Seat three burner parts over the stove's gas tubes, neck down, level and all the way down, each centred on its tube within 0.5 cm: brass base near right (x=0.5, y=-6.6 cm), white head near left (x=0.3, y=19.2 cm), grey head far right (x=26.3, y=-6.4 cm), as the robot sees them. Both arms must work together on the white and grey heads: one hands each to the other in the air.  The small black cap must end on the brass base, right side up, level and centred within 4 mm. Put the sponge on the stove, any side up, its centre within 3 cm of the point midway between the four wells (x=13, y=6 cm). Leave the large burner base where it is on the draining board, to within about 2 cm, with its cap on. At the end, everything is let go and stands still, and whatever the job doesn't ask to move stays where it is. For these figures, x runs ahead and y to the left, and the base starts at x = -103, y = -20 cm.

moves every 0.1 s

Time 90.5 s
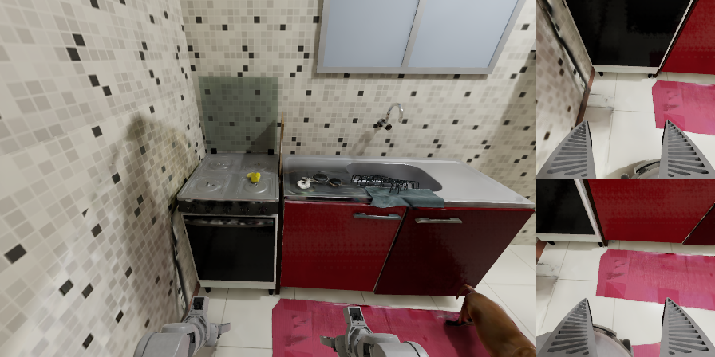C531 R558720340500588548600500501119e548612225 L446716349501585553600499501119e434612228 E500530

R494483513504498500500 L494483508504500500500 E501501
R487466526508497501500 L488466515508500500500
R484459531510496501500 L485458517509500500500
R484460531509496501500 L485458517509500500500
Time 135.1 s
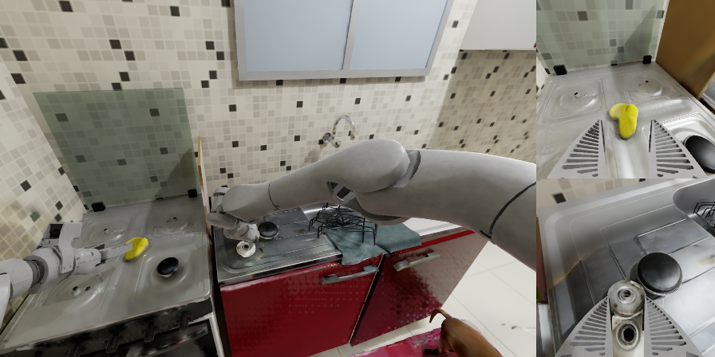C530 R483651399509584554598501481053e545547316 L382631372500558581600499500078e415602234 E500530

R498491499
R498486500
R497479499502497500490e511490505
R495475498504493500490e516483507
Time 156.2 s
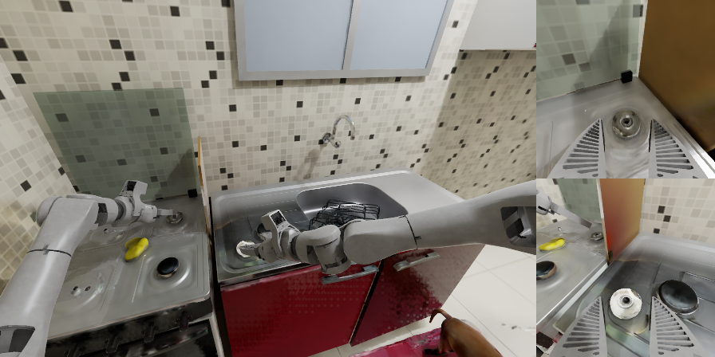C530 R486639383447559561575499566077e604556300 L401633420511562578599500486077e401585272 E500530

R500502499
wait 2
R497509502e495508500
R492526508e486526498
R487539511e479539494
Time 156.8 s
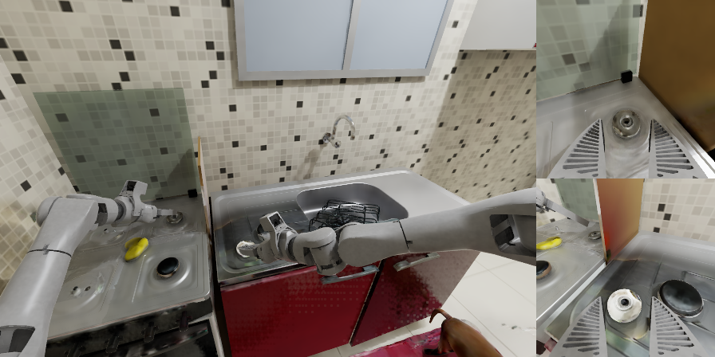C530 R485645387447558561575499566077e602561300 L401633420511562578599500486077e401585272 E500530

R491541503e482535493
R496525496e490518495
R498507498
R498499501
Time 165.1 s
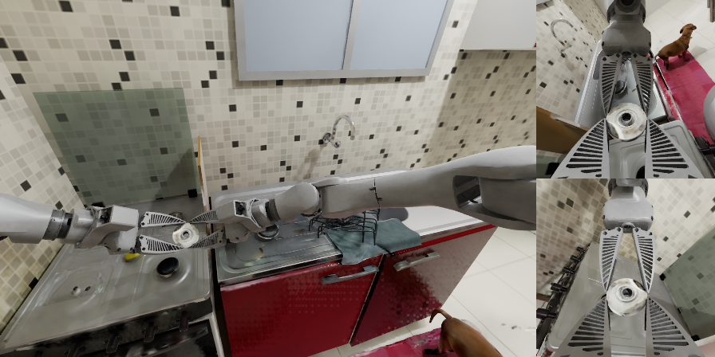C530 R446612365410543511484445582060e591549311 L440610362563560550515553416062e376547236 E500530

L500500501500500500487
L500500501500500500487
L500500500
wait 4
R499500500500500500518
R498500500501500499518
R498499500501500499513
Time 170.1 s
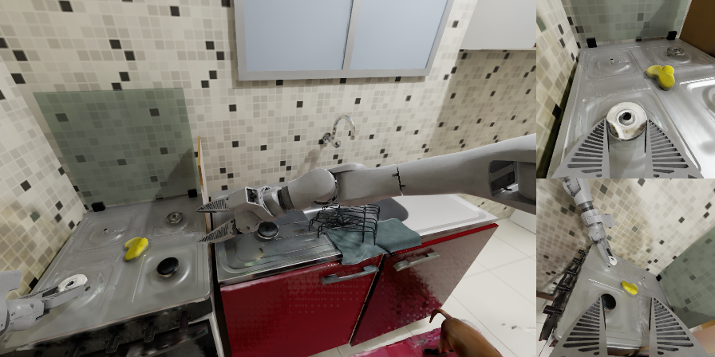C530 R453602364411543512484444581076e599543309 L357646347494562578600501506062e392570205 E500530

L500503501
L501502501
L501502500
L501502500
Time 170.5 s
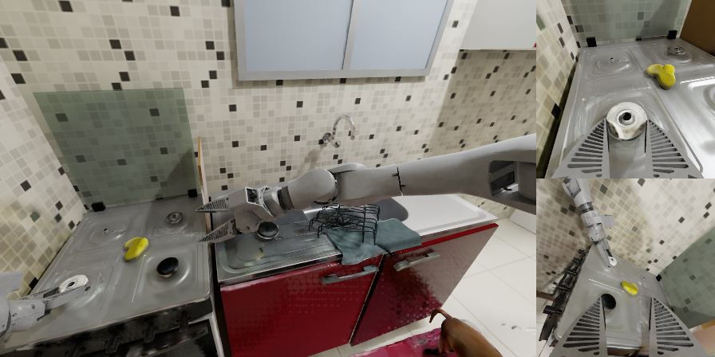C530 R453602364411543512484444581076e599543309 L357647347494562578600501506062e392570205 E500530

L501502500
L501502500
L500503500
L500503500
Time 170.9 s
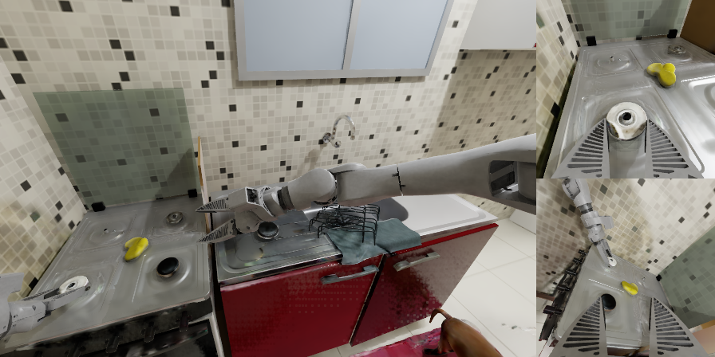C530 R453602364411543512484444581076e599543309 L357648347494562578600501506062e392571205 E500530

L501503500
L501502500
L501502500
L501502500
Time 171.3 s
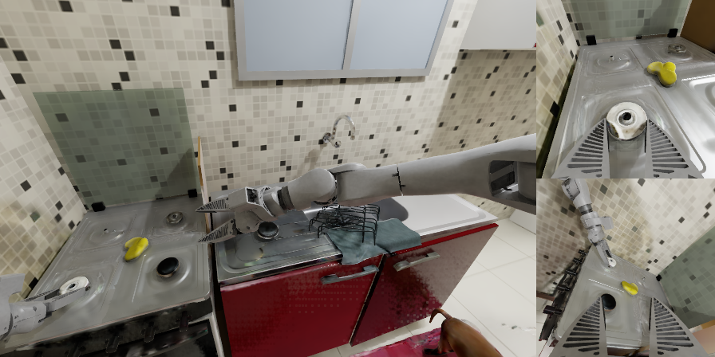C530 R453602364411543512484444581076e599543309 L357649347494562578600501506062e392571205 E500530

L501503500
L501503500
L501503500
L501504500
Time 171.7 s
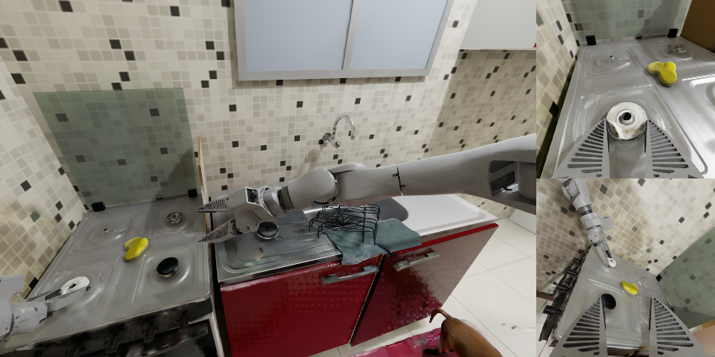C530 R453602364411543512484444581076e599543309 L357650348494562578600501506062e392571205 E500530

L501504499
L500500500
hold
L501500499
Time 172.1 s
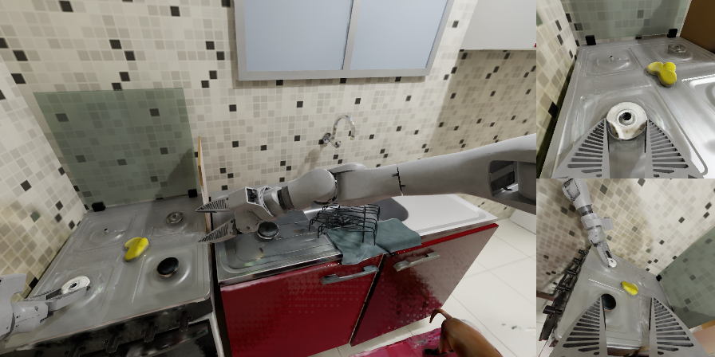C530 R453602364411543512484444581076e599543309 L357650348494562578600501506062e392571206 E500530

hold
hold
hold
L500500499501500500518
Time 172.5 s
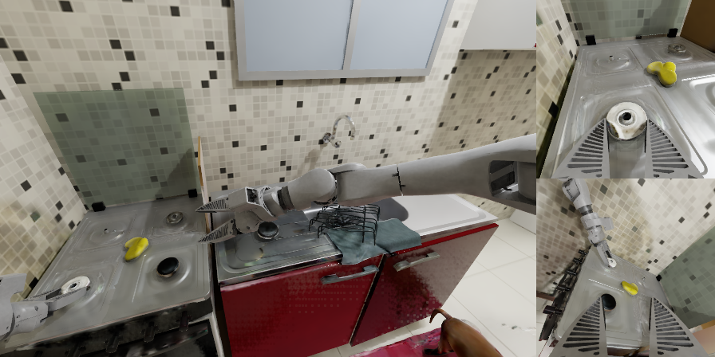C530 R453602364411543512484444581076e599543309 L357650348494562578600501506063e392571206 E500530

L500500500501500500518
L500500500500500500514
hold
hold
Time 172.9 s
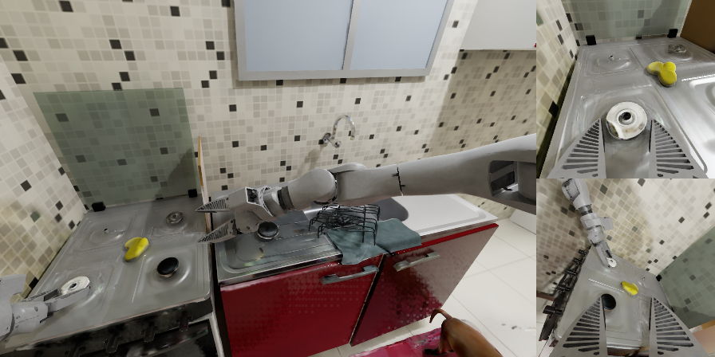C530 R453602364411543512484444581076e599543309 L357650348494562578600501506078e392571205 E500530

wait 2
L500499500
L500498500
L501490497
L502484494
L503481491
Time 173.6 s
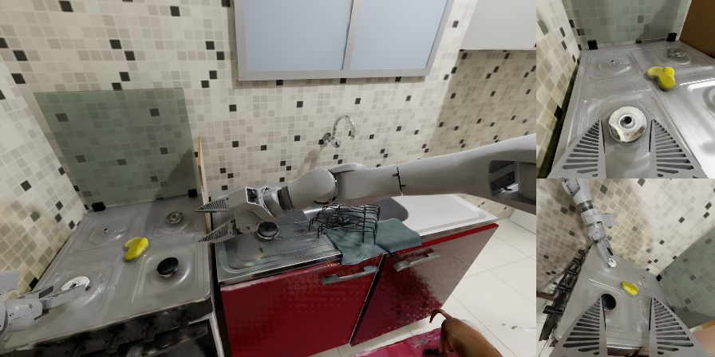C530 R453602364411543512484444581076e599543309 L356644346494561579600502506078e392570203 E500530

L503478490
L503477490
L504478489
L504488493
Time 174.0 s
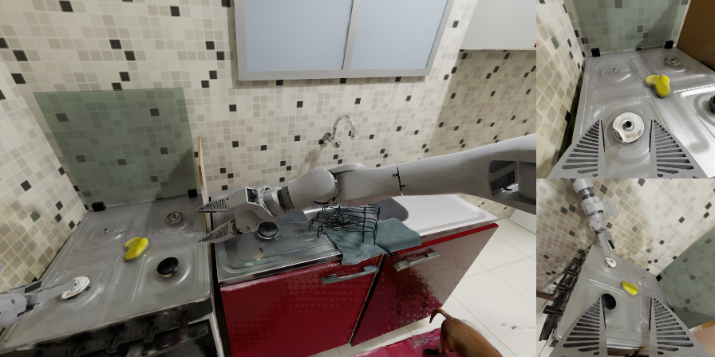C530 R453602364411543512484444581076e599543309 L357635343494561579600502506078e393566199 E500530

L503499496
L502502498
L501501499
hold
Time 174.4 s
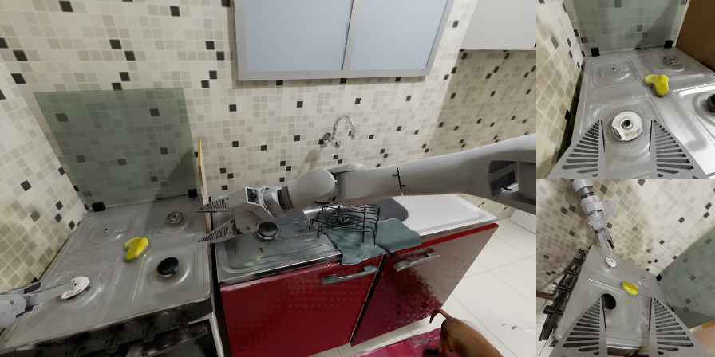C530 R453602364411543512484444581076e599543309 L357635343494562578600502506078e393566199 E500530

hold
hold
hold
hold
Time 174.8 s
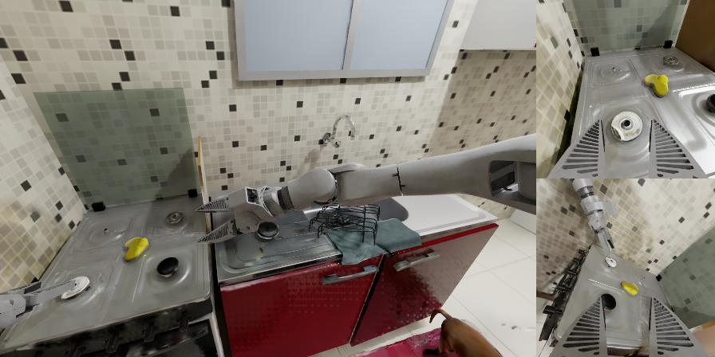C530 R453602364411543512484444581076e599543309 L357635343494562578600501506078e393566199 E500530

hold
hold
hold
hold
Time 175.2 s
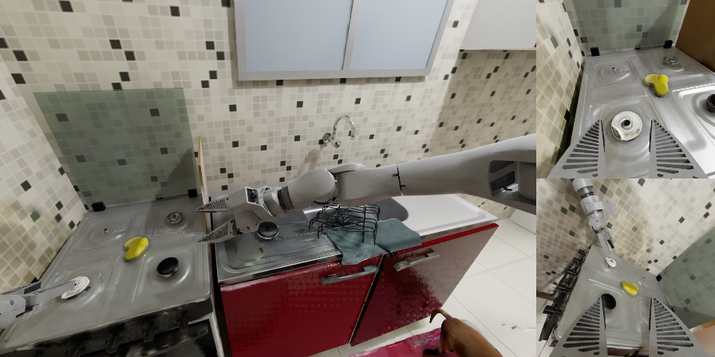C530 R453602364411543512484444581076e599543309 L357635343494562578600501506078e393566199 E500530

hold
hold
hold
hold
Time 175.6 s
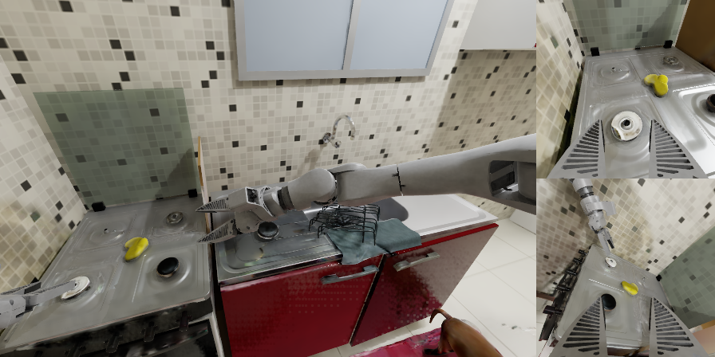C530 R453602364411543512484444581076e599543309 L357635343494562578600501506078e393566199 E500530

done
